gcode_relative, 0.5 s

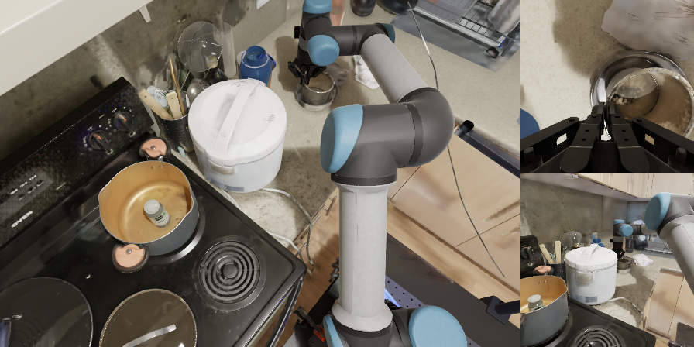R 654 -484 34, 0 0 -100, -77 -64 0, 4. Camera 256 231 874, 30 -36 -88, -77 -64 0

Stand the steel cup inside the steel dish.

G91 G1 X0.2 Y-0.2 Z0.8 A0.0 B0.0 C0.0 S30.1
